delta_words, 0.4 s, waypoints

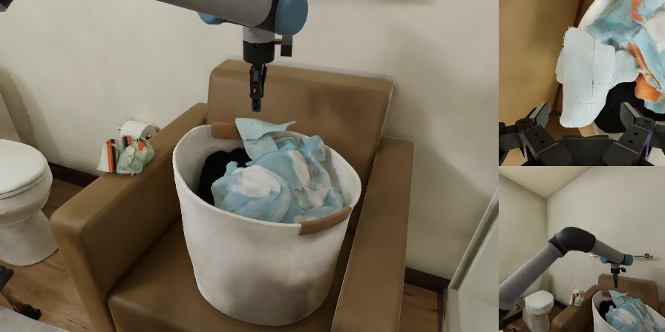R 21 368 843, 0 100 0, -11 0 -99, 85. Camera 467, 0 56 83, 100 0 0

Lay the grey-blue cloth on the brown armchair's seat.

R left 1 down 66 near 4 ccw 2 open 1
